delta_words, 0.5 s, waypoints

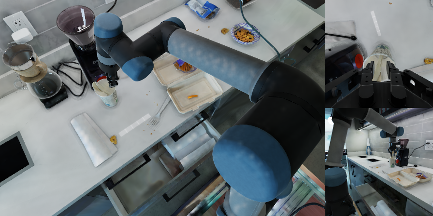R -198 681 456, -19 98 4, 32 10 -94, 26. Camera 841, 0 90 44, 100 0 0

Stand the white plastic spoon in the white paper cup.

R right 7 up 20 away 1 tipaway 3 ccw 4 tipright 5 close 1
